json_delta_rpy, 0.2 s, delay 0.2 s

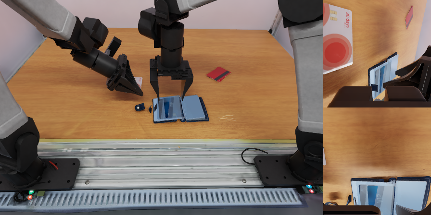R 221 -16 44, -1 -1 -100, 2 -100 1, 67. L 225 76 56, 2 -81 -59, 4 -59 81, 0. Camera -196 31 425, 70 -3 -71, -3 -100 2

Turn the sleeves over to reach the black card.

{"right": {"position": {"x": 0.3, "y": 0.4, "z": 0.0}, "rotation": {"roll": -0.5, "pitch": 0.2, "yaw": 0.2}}}
